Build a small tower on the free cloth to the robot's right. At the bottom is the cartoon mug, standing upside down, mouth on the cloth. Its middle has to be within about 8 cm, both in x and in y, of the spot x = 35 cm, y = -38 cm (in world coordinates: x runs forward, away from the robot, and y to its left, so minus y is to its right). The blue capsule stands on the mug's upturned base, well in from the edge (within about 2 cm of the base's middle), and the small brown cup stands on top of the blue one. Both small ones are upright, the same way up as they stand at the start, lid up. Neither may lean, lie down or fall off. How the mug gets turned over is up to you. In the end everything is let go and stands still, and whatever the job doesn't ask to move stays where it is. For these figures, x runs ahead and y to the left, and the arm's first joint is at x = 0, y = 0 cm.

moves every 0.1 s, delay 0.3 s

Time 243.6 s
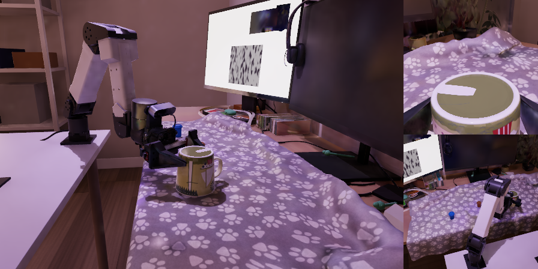C516 R498550392577510437437499422079

R502496502
R502496502
R503496502
R503496502
R502497502
R502497502
R502497502
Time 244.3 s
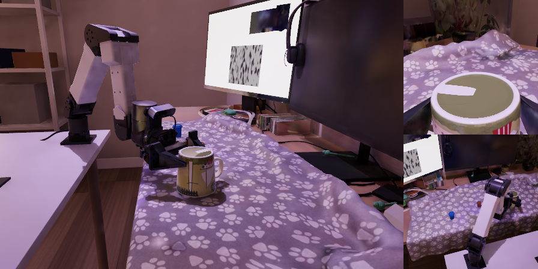C516 R498550391577509436436499423079

R502497501
R501498501
R501498500
R500498500
hold
R500498499
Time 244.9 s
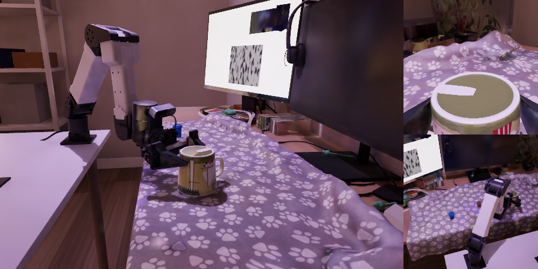C516 R499550392577508437437500422079

hold
R499499499
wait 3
R499499499499500500514
R499499499499500500509
R500499500500500500507
R499506500502500502500
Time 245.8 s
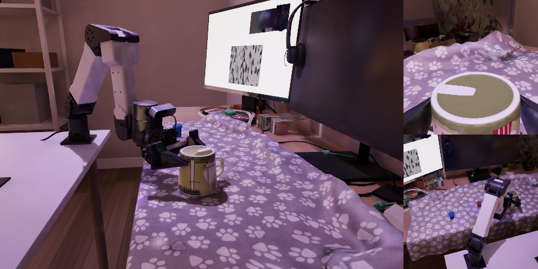C516 R499550392578508438437500422080

R498508499502501503500
R499507500502501502500
R499505500
R499503499
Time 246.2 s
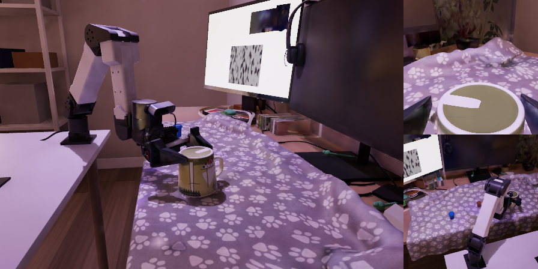C516 R499548392578505438438500422086

R496499501
R494495504
R487482511500499501500
R481473518
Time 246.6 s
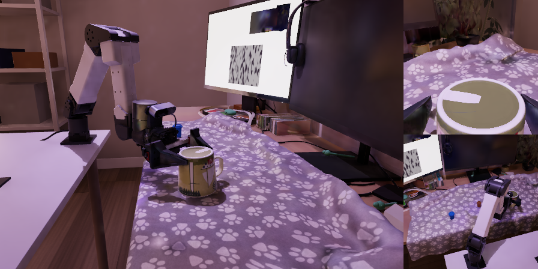C516 R499549392578507438438500422086

R482476526500496503500
R484487531501493506500
R487493533501491507500
R489497535501490508492
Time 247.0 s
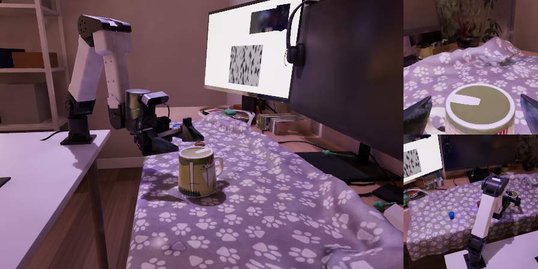C516 R493542397578508438438500422086

R491500537501489509492
R491503539501489509495
R494503527501492507500
R494503527501492506494
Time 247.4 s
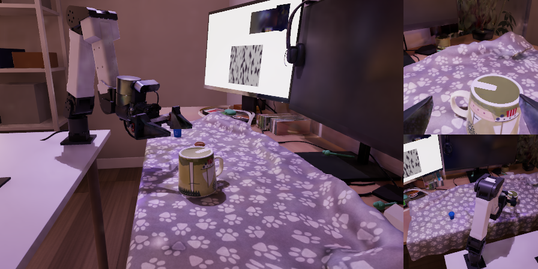C516 R488539410583516447447496415082

R493503532501491507494
R492504539501489508500
R494504528501492507500
R494505527501492507494
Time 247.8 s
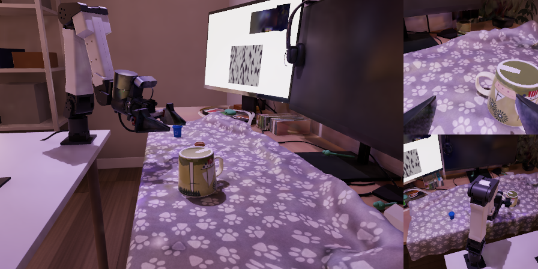C516 R485539422587525457457494410076

R493505533501491508494
R492505539502489509500
R493505527501492507500
R493506527501492507494
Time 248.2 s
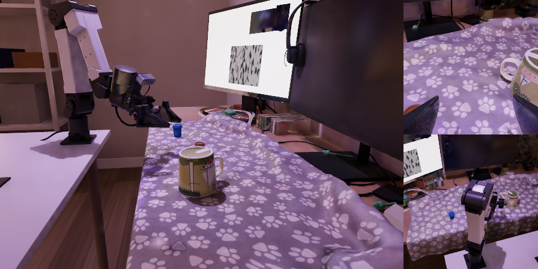C516 R482541434589533467468492406071

R492505533501491507494
R491505538502489508500
R493505526501493507500
R493506526501493507500
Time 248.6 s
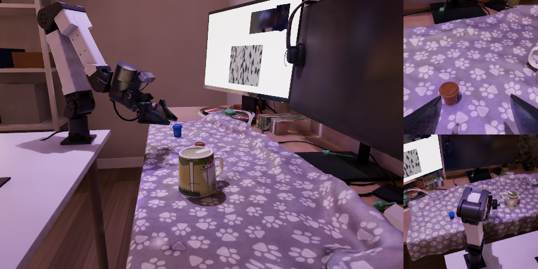C516 R479542446588541478480492402066

R492504531501492507500
R491504536501490508500
R494503525501494506500
R494503525501494506495
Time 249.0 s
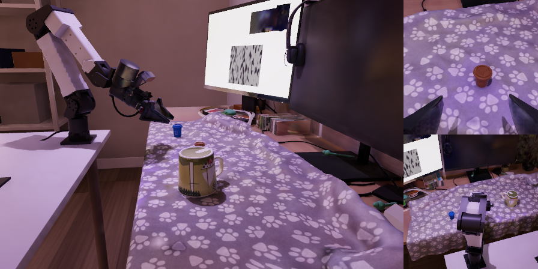C516 R476544459586550490493492401064

R494502530501493506495
R492503536502491507500
R495501524501494505500
R495501523501495505500
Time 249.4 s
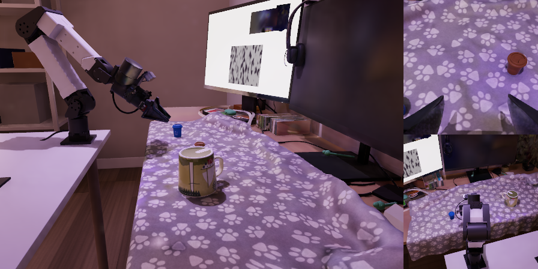C516 R473546471582558500505493400061

R496500525501494505500
R496501524502494505500
R497500519502496504500
R498499516501497502500
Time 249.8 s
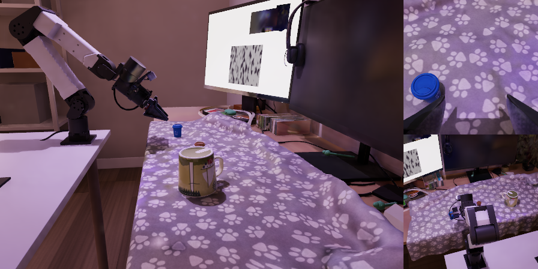C516 R470548482576564509516495401060

R499498511501498501500
R500498508501499501500
R500497508501499501500
R500497508501498501500
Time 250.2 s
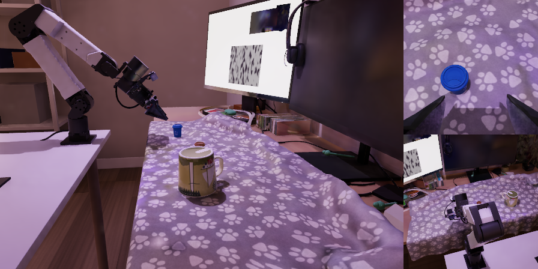C516 R468549490571569515523498403060

R501497507
R501497508501498500500
R501497508
R501496505
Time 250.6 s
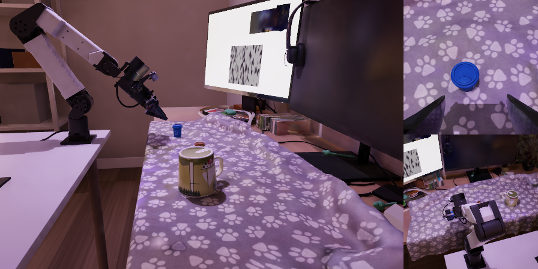C516 R468550493569570517526499403060

R502496502
R502496500
R503496500
R503496500
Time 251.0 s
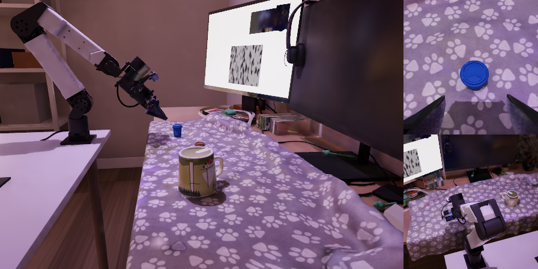C516 R467550495568571519527500404060

R503496500
R502497500
R501498500
R501498500
hold
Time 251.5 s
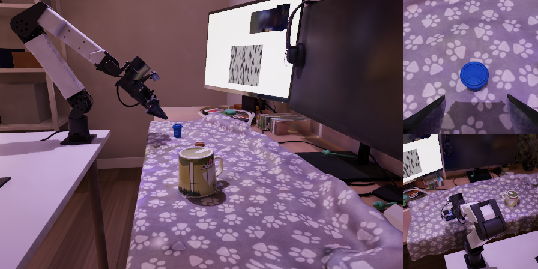C516 R467550495568571519527500404060

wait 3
R505504501
R509508503
R516515505
R522520506
R524519507
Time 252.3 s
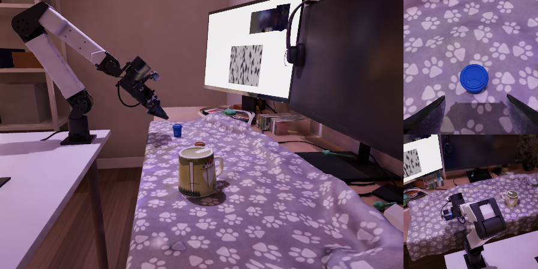C516 R469550495568571519527500404060

R524516507
R516509505
R508504502
R503502501500500500464
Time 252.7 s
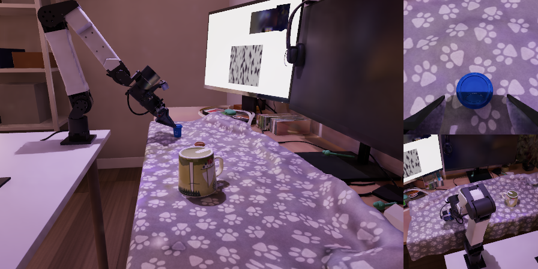C516 R476559497567572518527500404060

R500502500500499501464
R499501500500500501478
R498502501500499501488
R498502500500499501488
